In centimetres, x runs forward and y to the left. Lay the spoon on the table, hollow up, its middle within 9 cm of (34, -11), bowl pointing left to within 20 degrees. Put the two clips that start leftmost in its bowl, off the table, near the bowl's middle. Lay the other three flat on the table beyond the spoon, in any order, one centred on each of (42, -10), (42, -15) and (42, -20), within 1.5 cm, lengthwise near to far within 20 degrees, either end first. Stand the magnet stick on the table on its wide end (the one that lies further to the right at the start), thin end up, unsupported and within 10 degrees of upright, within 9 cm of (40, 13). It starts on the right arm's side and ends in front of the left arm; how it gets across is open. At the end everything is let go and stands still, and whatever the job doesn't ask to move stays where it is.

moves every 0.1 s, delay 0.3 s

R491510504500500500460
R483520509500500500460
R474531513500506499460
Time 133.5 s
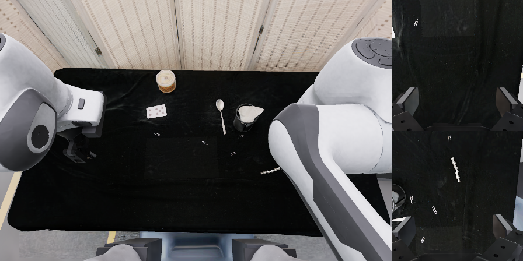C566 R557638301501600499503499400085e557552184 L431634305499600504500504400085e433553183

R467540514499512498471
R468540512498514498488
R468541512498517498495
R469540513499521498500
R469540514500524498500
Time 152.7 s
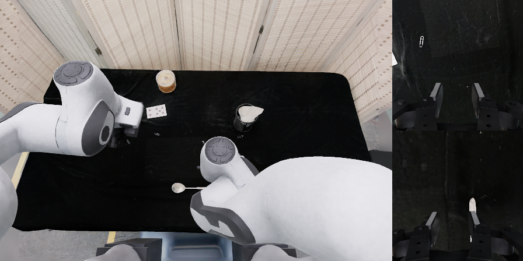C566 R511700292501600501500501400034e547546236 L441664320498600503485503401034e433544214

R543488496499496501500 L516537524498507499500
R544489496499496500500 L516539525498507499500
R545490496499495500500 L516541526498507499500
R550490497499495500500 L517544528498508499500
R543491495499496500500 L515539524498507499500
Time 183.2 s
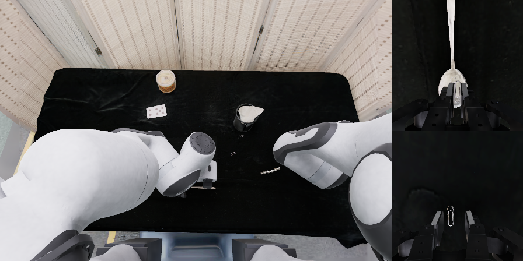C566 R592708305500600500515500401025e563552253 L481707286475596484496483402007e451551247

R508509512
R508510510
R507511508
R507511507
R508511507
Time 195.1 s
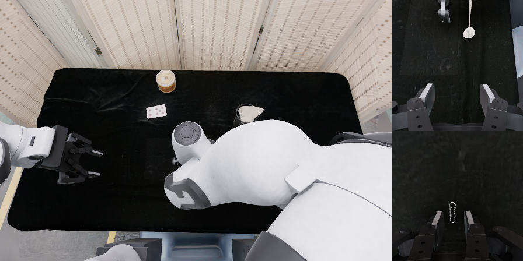C566 R492706306500600501600500501029e535554250 L425656294553585501502500400051e416554186

R534490505499529500500
R534494505498530500500
R533496505498530500500
R532497506498530501500
R532498506499530501500
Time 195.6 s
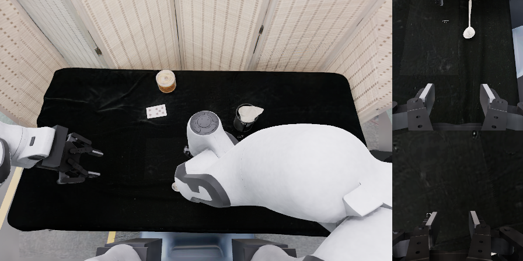C566 R503698309500600501596500472034e542550245 L425656294553585501502500400051e416554186

R532499506499529501500
R532500507499530500500
R532501507499530501500
R532502508499530501500
R531505509500529501500
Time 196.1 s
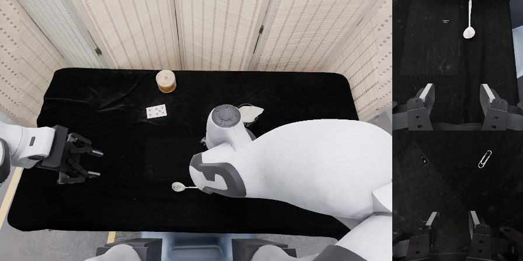C566 R516698313500600500581500442034e546549244 L425656294553585501502500400051e416554186

R530507509500529500500
R521507507500522500500
R516512507500521500500
R513515507500520501500
R512518507500519500500
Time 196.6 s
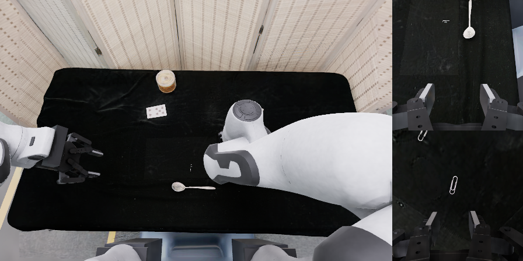C566 R529699316500600499559499419034e548549245 L425656294553585501502500400051e416554186

R510518507500515500500
R507518506500511499500
R504518506500508499500
R503518507500506499500
R502518507501505499500
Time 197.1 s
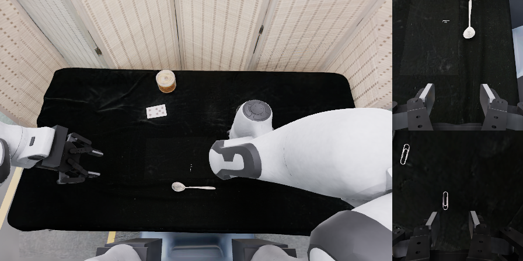C566 R534701316499600499544500410034e548549247 L425656294553585501502500400051e416554186

R502518508501505500500
R501518508500504500500
R501515507500503500500
R500512508
R499510509
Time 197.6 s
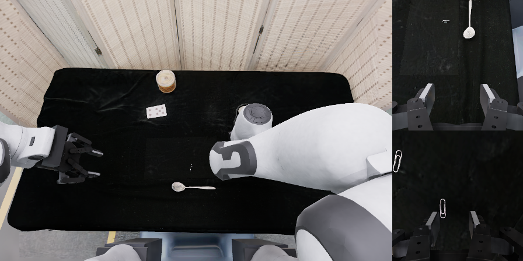C566 R535704316500600500541500409034e547551250 L425656294553585501502500400051e416554186

R499508509
R499508509
R499508509
R499507508
R499506507
